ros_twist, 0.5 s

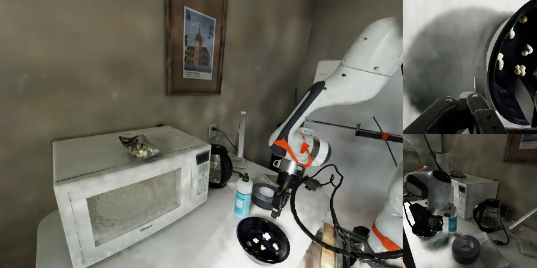R 281 -68 94, 4 37 -93, 10 92 37, 36. Camera 190 538 573, 59 -75 -30, -77 -64 5

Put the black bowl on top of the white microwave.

twist: {linear: {x: 0.001, y: 0.006, z: -0.019}, angular: {x: 0.00, y: 0.00, z: 0.00}}
gripper: {position: 0.036}
